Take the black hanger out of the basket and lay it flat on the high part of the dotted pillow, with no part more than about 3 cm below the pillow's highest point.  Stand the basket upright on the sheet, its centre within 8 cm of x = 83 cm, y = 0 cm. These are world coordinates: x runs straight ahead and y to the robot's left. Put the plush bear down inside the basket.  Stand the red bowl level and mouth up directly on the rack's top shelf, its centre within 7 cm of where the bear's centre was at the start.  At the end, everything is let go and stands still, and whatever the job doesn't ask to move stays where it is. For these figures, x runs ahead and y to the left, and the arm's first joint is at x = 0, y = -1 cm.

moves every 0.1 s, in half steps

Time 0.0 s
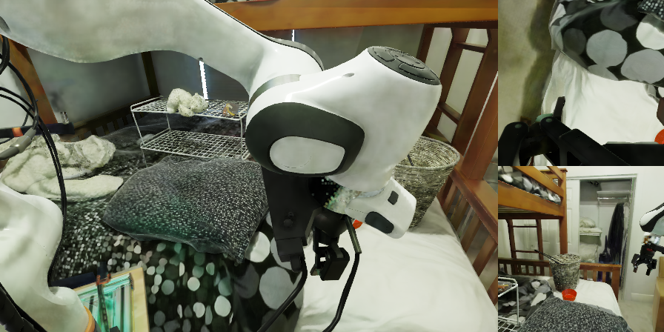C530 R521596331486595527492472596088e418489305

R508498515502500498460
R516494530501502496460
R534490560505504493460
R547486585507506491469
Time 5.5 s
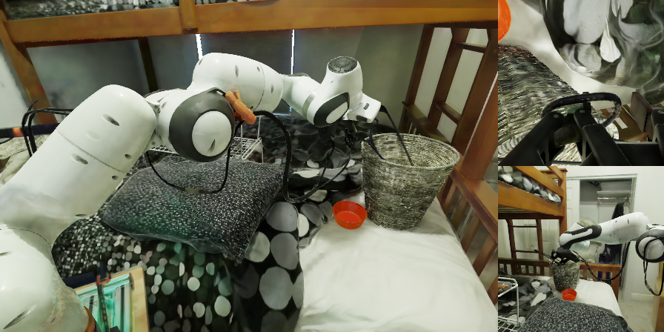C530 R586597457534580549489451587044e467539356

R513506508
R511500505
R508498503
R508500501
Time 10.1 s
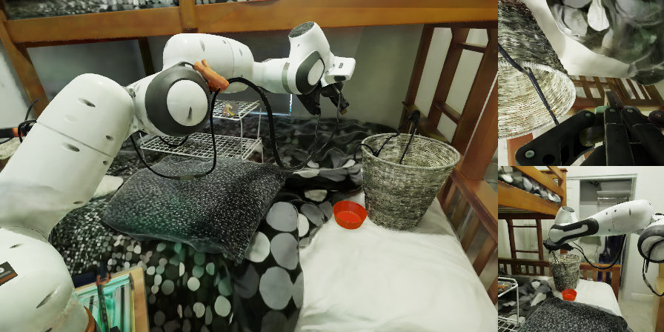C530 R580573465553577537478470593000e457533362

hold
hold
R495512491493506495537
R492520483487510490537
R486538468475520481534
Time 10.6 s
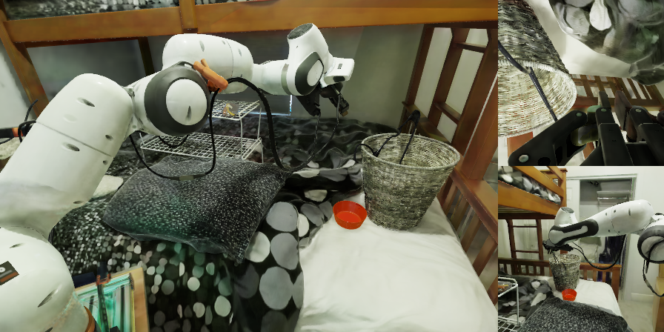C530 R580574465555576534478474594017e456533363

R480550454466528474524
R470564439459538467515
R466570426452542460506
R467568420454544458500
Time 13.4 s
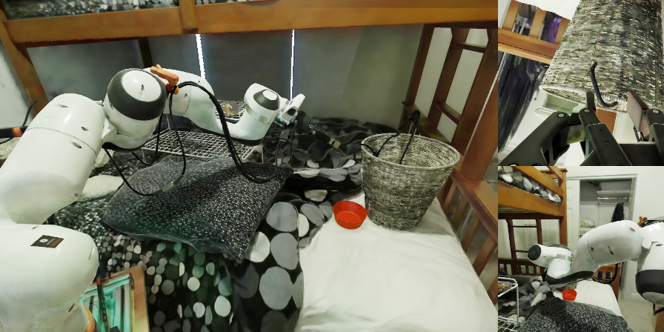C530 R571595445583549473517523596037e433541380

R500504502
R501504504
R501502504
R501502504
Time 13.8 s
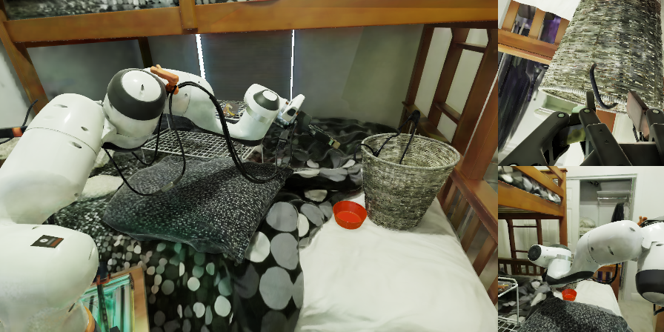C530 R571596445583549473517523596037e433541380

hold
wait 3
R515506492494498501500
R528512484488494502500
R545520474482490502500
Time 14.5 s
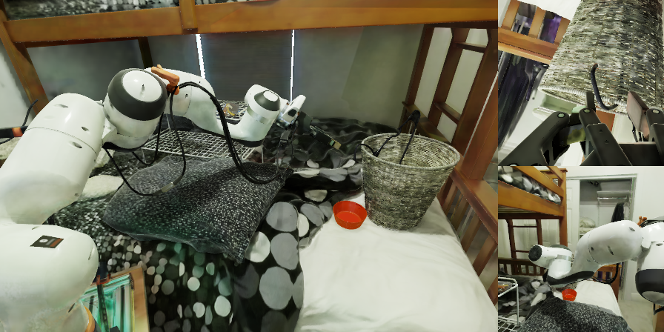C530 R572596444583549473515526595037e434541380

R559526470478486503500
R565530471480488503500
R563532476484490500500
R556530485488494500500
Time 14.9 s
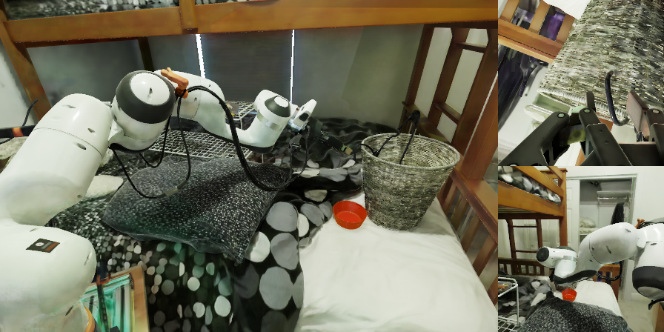C530 R580600438583549474510533594037e438542378

R552528493492496497500
R547522502494496497500
R543520508496496497500
R540516509496496497500
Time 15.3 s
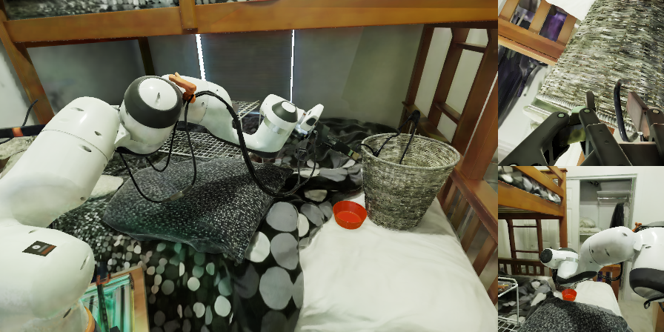C530 R584603436583549473510534593037e442545378

R536516511496496497500
R528512512496498497500
R522510513
R516508514
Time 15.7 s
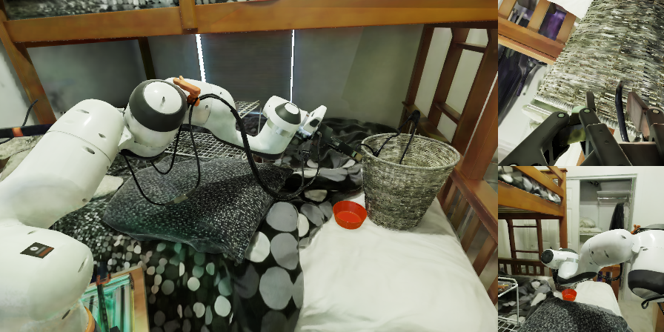C530 R586604436583549474509534593037e444546378

R514508514
R514508512
R513508510
R511508511
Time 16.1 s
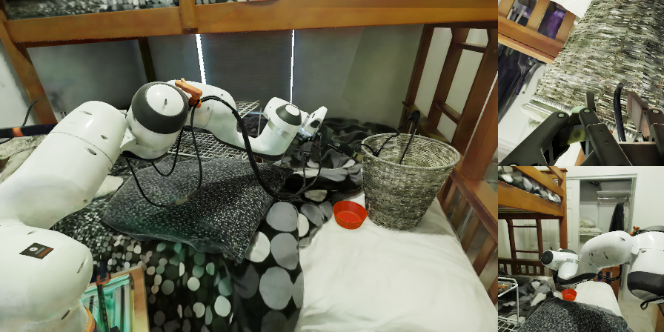C530 R588605436584548474509535593037e444548378

R508502511
R502494512
R499488510
R497488506
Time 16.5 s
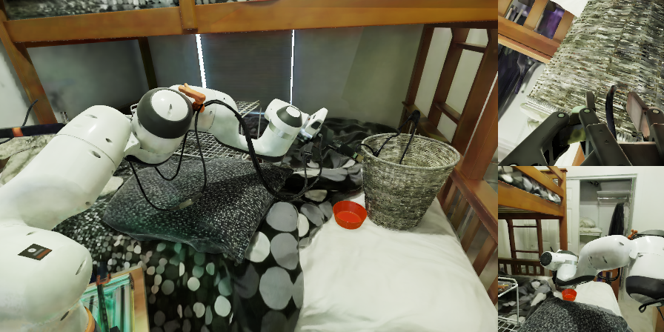C530 R588606438584548474509536593037e446551378

R498490500
R499494496
R501498494
R499500494
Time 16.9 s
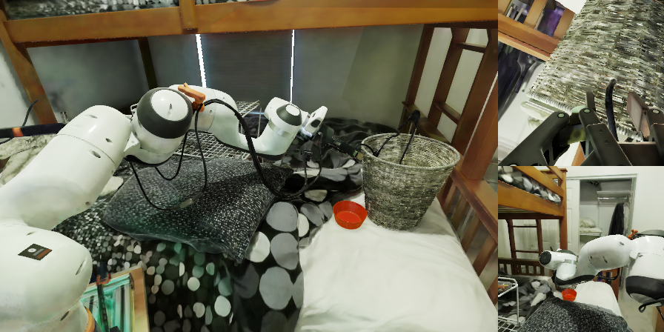C530 R588604438584547473509536593037e446551378

R497502496
R497504496
R497504496
R497502496
R497502496
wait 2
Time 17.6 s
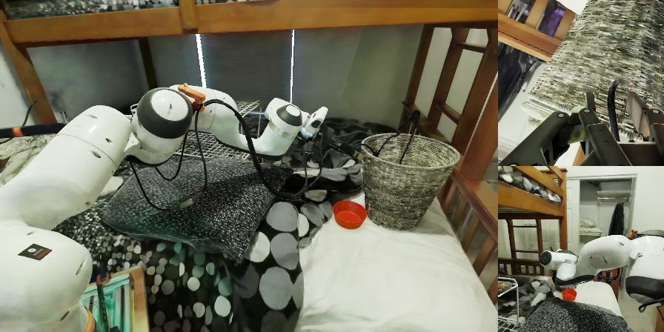C530 R589605437584547473509536593037e446551378

hold
R496498501
R496498503
R496498503502498500463
R498498502502498500463
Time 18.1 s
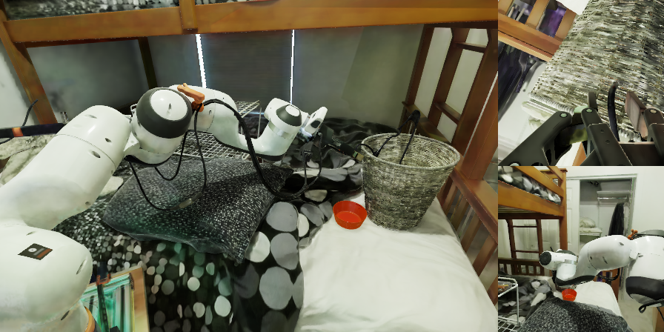C530 R588605437584547473509537593029e445550378

R500500500502498500466
R500500500502500502476
R500498500502500502486
R500500500502500502491
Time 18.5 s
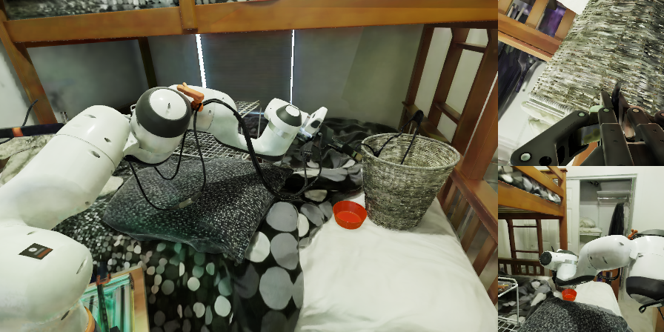C530 R588605437584547473509536593009e445550378

R500500502502500500491
R500500502500500500491
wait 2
R498486500502500502491
R498470498
R495446493506500503491
R492430489506502503491
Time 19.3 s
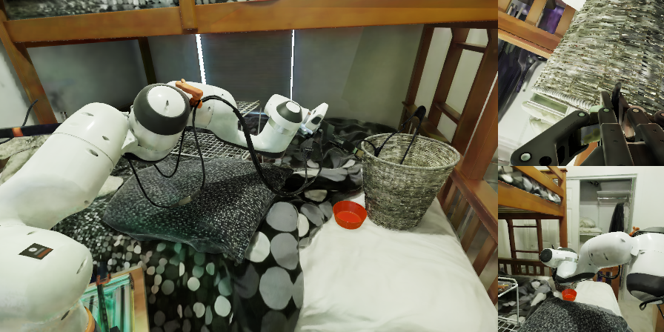C530 R589600437584548474510534594009e445547377

R489408481509502505491
R487394478507502507491
R488376467513502510491
R489364461520506514491
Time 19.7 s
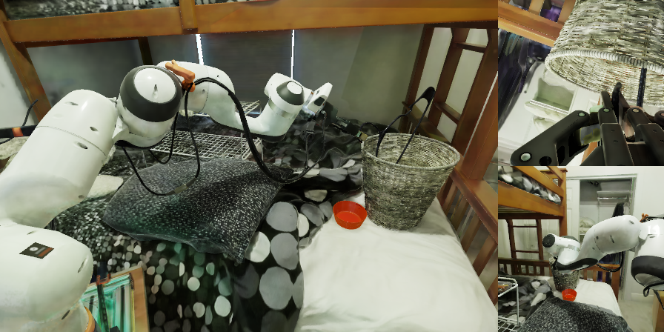C530 R589583435583550477510527596009e443537374

R493356450539512519491
R497354446555516523491
R505356443564518526491
R512358440568518527491
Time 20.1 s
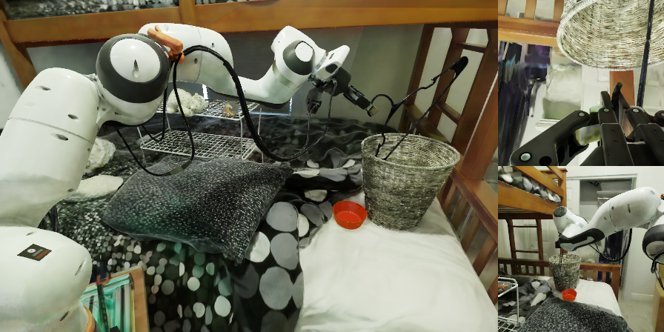C530 R590560428578562487517499599009e444524365

R509370442570518527491
R503378449570518525491
R489402461563516522491
R478424471557516521491
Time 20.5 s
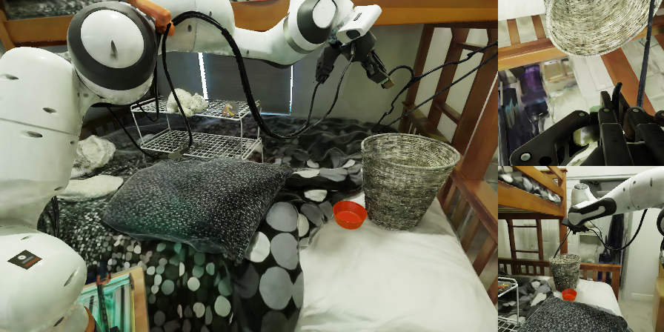C530 R591542421571570504526469591009e445514354

R465454476545510522491
R457476479537504521491
R441492478527490523491
R428498473521478523491
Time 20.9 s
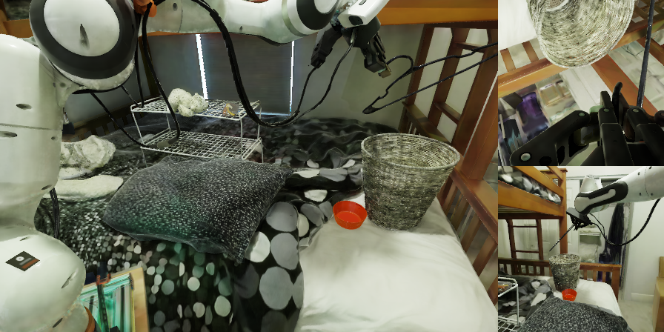C530 R586534418565574518531453582009e443507346

R406510472519468522491
R389520470517462520491
R367536471519460520491
R349550471519456522491
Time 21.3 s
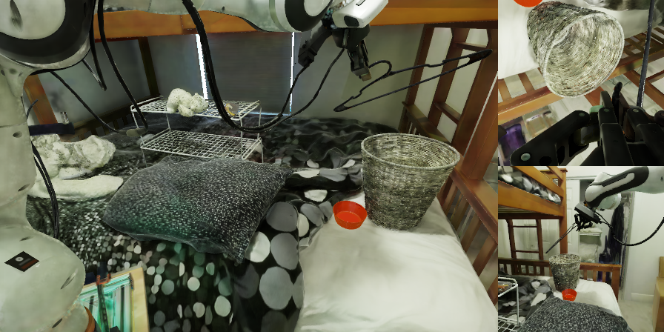C530 R570536416551578536522448582009e435497332

R337558469519454522491
R330560466519454522491
R328560464521454521491
R330558462521456521491
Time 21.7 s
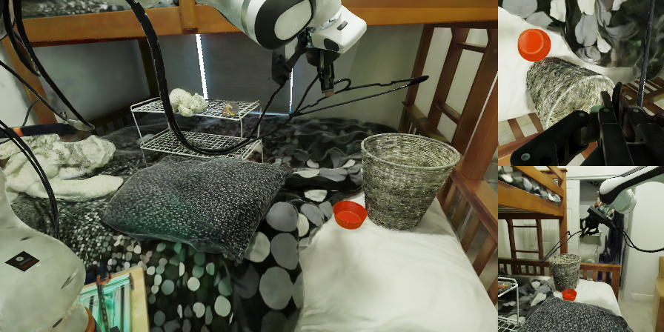C530 R546544413531579553509442581009e426491315

R332558462521456521491
R334558463521456521491
R336562465521456521491
R338566467521454523491
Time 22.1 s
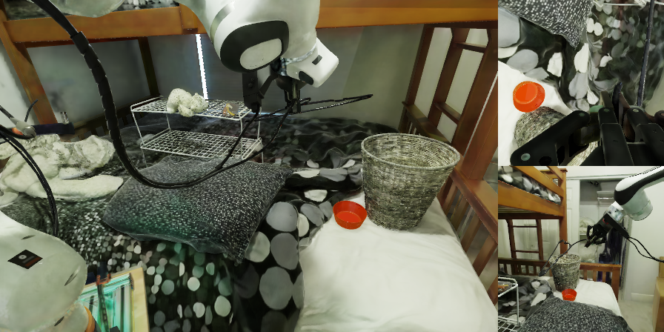C530 R521554411509576565497435576009e419490300

R346572468521454523491
R355576469523456523491
R367578473523458523491
R376580476521460523491
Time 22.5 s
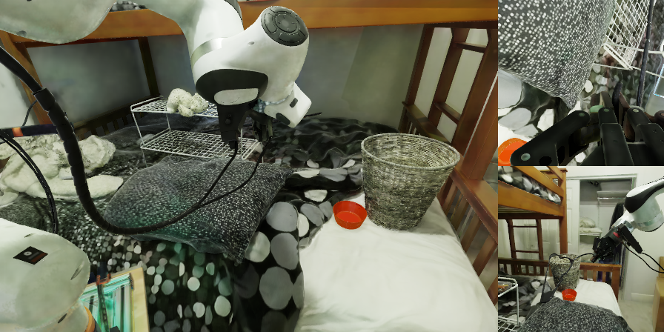C530 R497567408484569571488428568009e417491290

R395574482519464522491
R413568485519468520491
R436554488516474516491
R455546492514478514491
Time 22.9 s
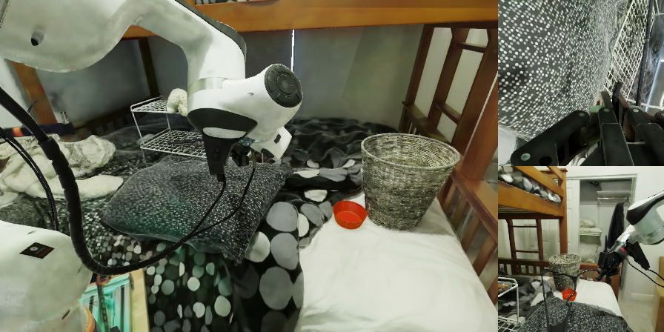C530 R480578406465561571483421560009e419492287

R475532493511486511491
R491524495509490509491
R508514497505496505491
R520506497
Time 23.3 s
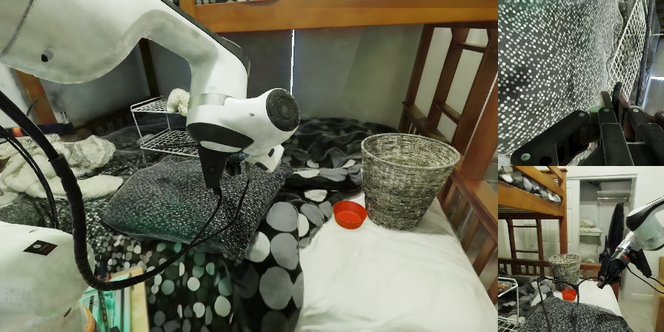C530 R474583406459558571482419555009e421492288

R526500497
R528496496
R528496496
R528496496
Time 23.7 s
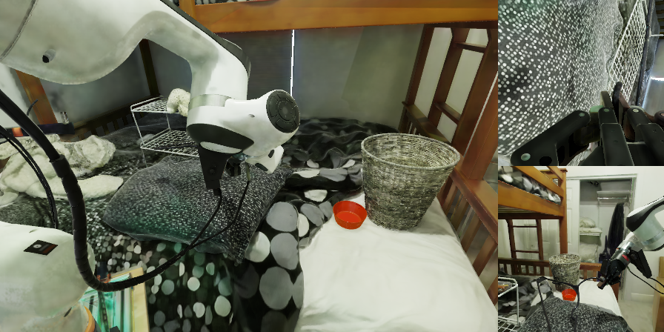C530 R475583406459557571482419555009e421492288

R528496498
R522496501
R515498504
R507500505
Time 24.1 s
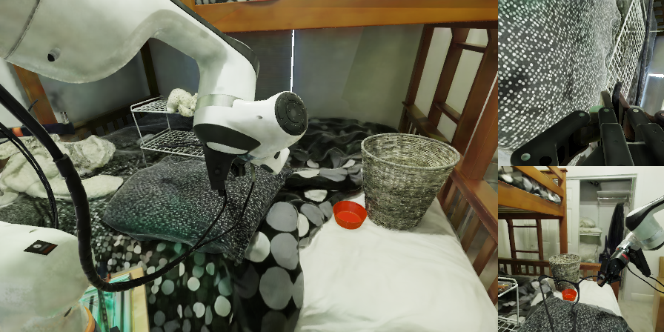C530 R478582405459556572483418555009e422492289

R503500504
hold
hold
hold
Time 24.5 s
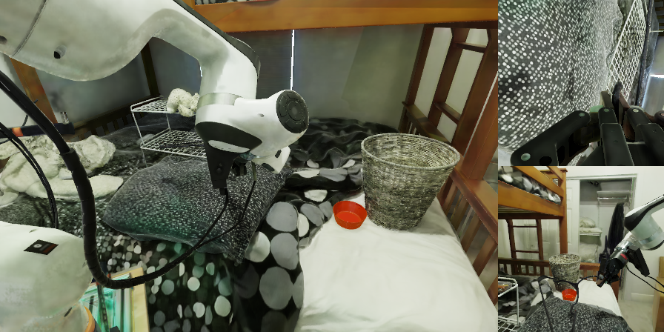C530 R478583406459557571483418555009e422492291

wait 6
R494514497
R492530497502504500491
R487556494504506499491
R483582492502508498491
R485598492501510496491
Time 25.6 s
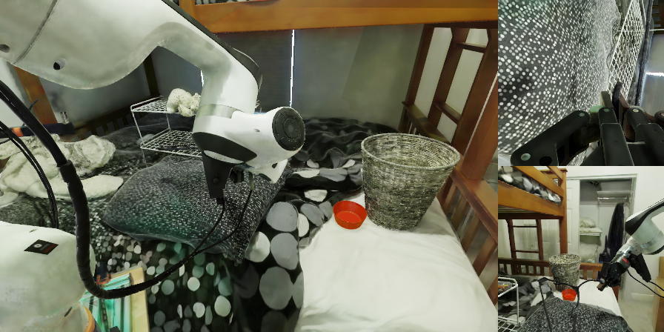C530 R476588405459554574486416553009e423492291

R485604494499510494491
R489600495497510494491
R493594495495508495491
R497586496495506495491
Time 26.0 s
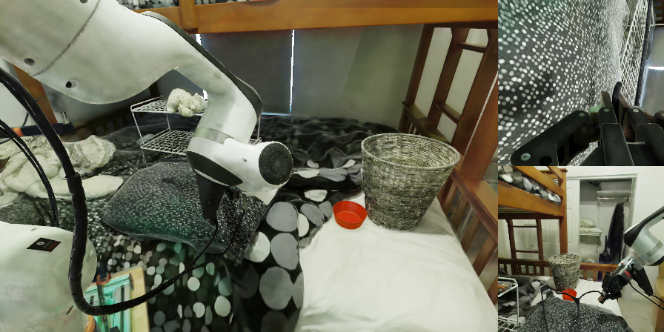C530 R474599405462552576488415552009e425491297

R501580496495504495491
R503572496493502495491
R503564494493500495491
R501552496496500497491
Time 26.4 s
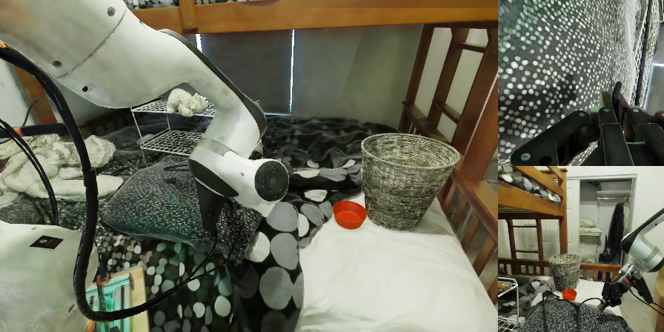C530 R474607405464553577488416553009e427491304

R499542496
R502532498
R502522498
R502516498
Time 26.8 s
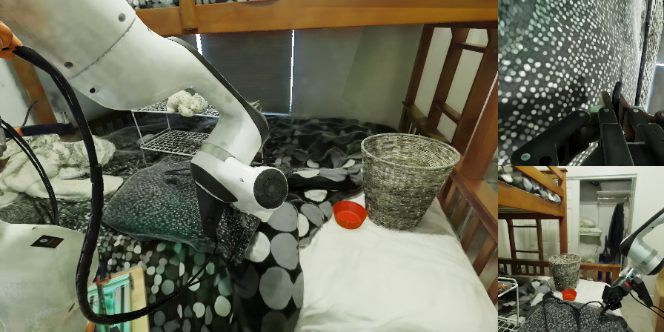C530 R474611404464554577488416553009e427491308

R502512500
R502510500
R502510500
R502510500
R502508500
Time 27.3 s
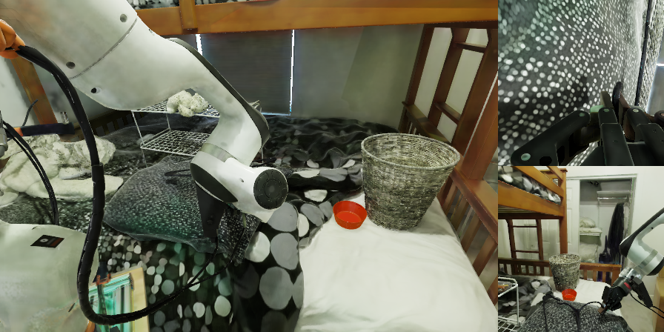C530 R474611404464554576487416553009e427491309

R502508500
R502506498
R500504498
hold
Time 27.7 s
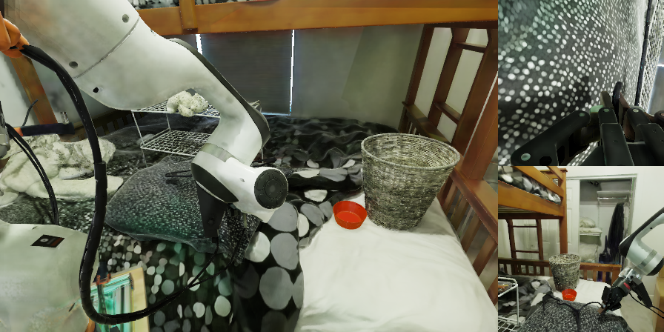C530 R474612404464554576487416553009e427491309

hold
hold
R500502498498500500540
R500502498498500500540
R500502498498500500538
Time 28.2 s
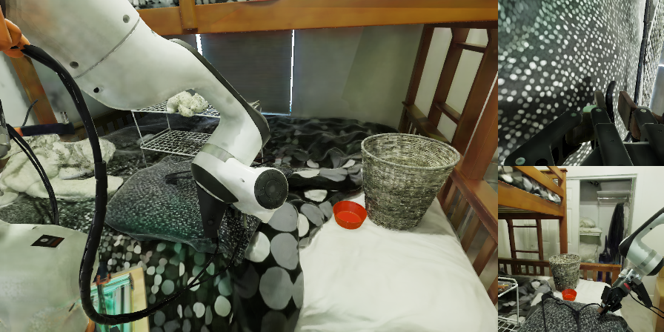C530 R474612404464555576487417554025e427491310

R500500500498500500528
R500496500500500500519
R500496502500500500510
R500496502
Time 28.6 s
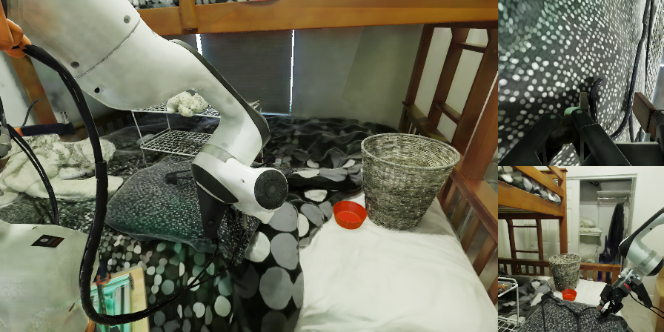C530 R474613404464555576487417554049e427491310

R500496502
R500496502
R498496500
hold
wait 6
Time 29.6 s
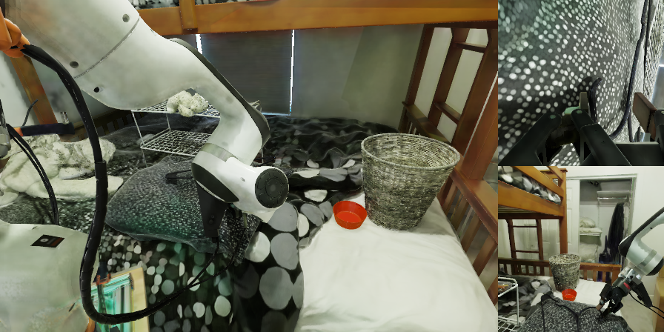C530 R474612404464555576487417554049e427491310

hold
hold
hold
hold
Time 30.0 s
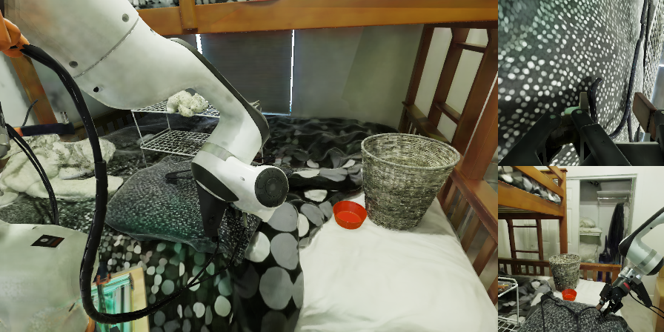C530 R474612404464555576486417554049e427491309

R506500483500500500506
R514498468500500500506
R527488448
R540478434
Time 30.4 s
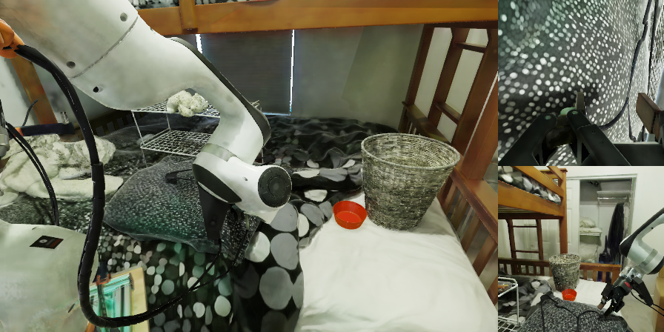C530 R476612401464557574485418556055e427491308

R547460441503500496500
R548444453505496491500
R554422479504490485500
R564406496504486481500
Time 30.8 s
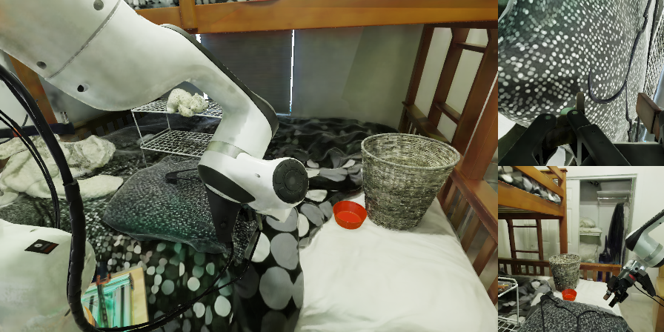C530 R484606394466559573478420555055e426491300

R582406513501482474500
R596414522498478470500
R617436529495474462500
R636458535492468457500
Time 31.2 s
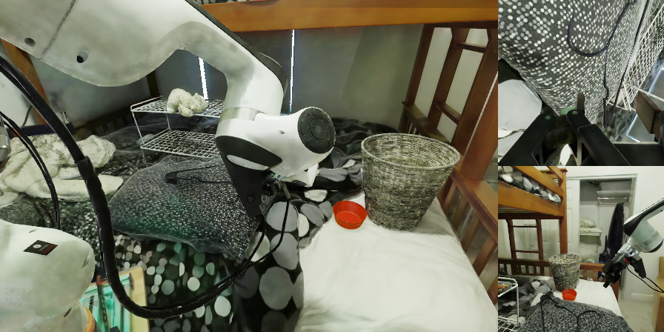C530 R498591397472564572460424552055e426491299

R655482542487462449500
R670502548484458442500
R680514551482454440500
R687518554484454438500
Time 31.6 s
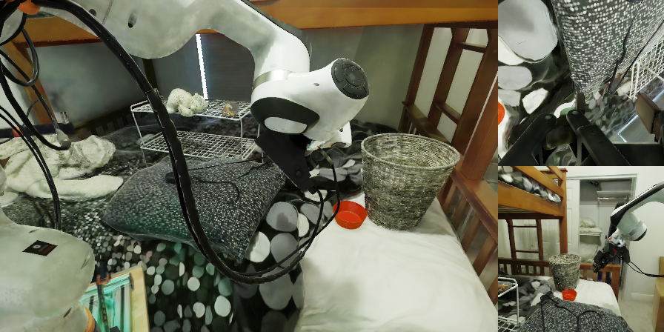C530 R518585402481573566436440548055e429491315

R689520556484454440500
R689520558484454440500
R686520562484452442500
R684522567486452443500
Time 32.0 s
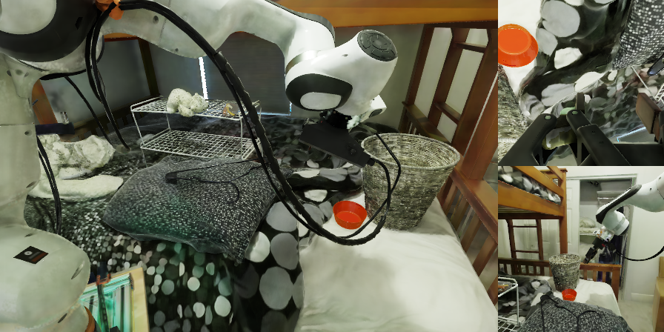C530 R548583410498582557411472536055e438501338

R679526573487452445500
R673534576489452445500
R658542578489456449500
R643546578490458451500
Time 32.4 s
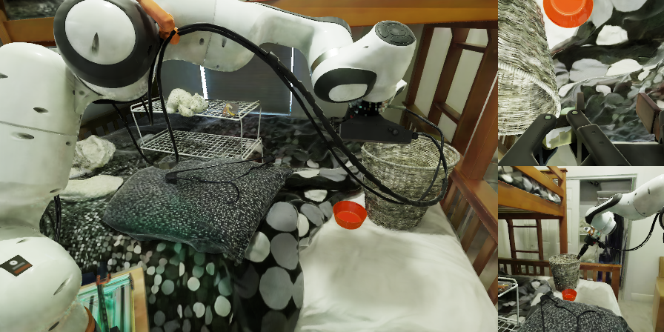C530 R571582418511584553402500521055e450513349

R623550573490464457500
R604548567493466463500
R578546556494472472500
R561544547497476478500
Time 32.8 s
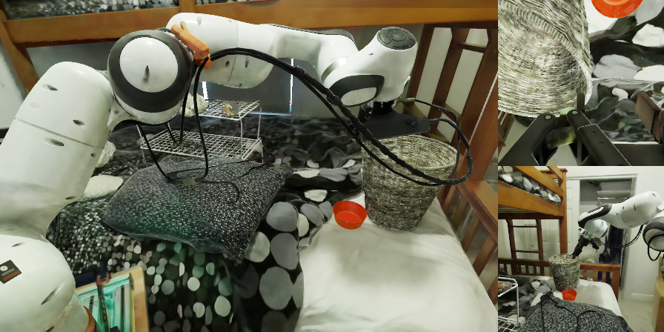C530 R585584425520583551402518509055e458523353

R541540535498482486500
R526536527499484492500
R513534521499486496500
R509534519500488498500
